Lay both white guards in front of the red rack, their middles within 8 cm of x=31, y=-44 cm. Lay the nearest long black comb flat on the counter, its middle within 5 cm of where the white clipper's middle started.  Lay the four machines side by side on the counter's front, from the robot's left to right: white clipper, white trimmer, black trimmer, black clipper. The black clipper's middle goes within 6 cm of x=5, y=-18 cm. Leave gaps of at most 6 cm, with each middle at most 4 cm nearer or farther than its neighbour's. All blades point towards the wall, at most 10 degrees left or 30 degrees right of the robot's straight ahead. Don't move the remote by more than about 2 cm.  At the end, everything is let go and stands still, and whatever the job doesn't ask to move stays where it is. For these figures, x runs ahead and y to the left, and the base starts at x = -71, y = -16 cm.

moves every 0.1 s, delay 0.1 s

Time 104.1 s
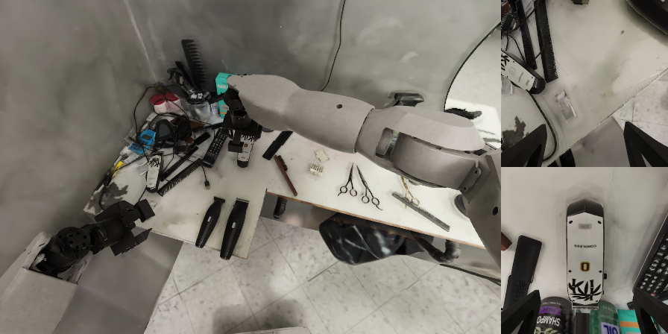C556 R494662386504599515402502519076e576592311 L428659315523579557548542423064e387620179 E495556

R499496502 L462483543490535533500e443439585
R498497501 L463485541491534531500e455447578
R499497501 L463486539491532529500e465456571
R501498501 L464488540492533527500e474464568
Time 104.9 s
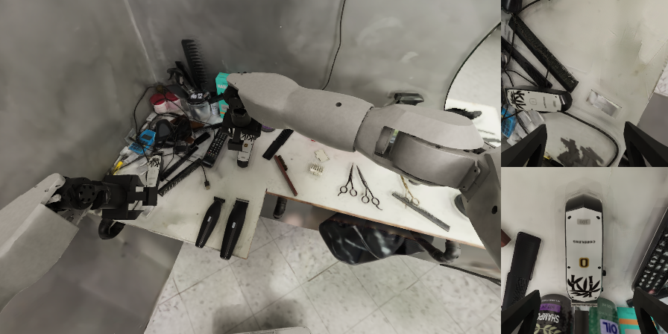C556 R494661387504599515402501519076e575591312 L424657329519590540496541409064e373608206 E495556

L476493535495528519500e500492548
L478495538496531519500e504496550
L483494533497526515500e505497542
L486496536496529515500e509501544
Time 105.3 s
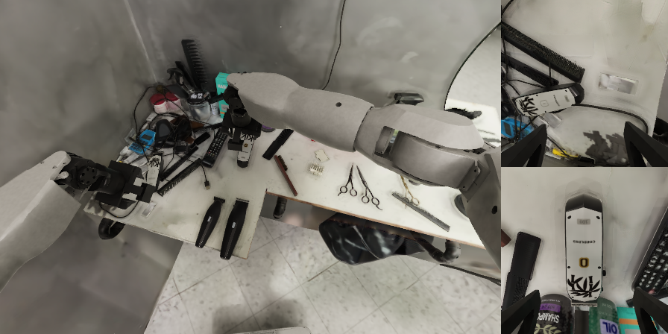C556 R494661387504599515402501519076e575591312 L419657336514594532467535412064e373606218 E495556

L489499539496532515500e513503548
L491500543496534516500e517504551
L492500544496536516500e519503553
L493501545495536515500e520501554
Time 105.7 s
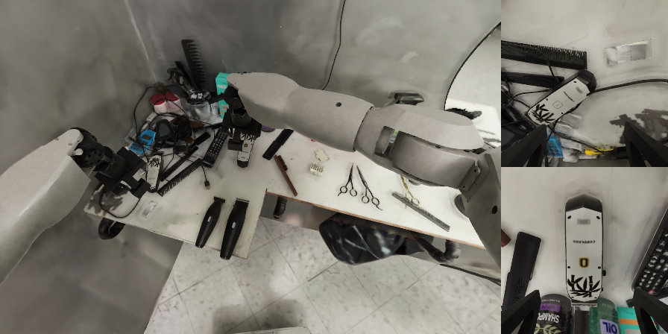C556 R494661387504599515402501519076e575591312 L416659346508597523434523428064e377607231 E495556

L493500546495536515500e520496553
L493499542496531513500e516492547
L494498537497526511500e512488541
L495496527499517507500e506486529
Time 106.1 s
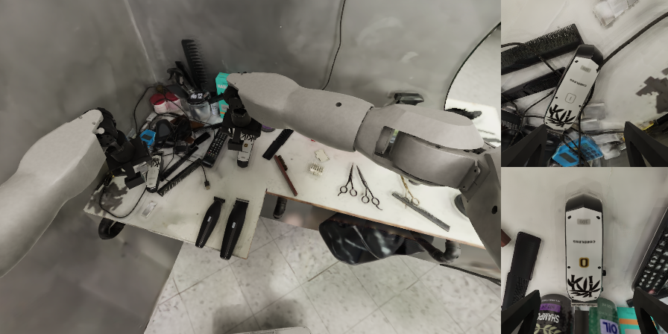C556 R494661387504599515402501519076e575591312 L414662358500599515409506458064e382607245 E495556

L497493518500509504500
L496494511500505503500
L497498507499504502500e496485509
L497500503e495486506
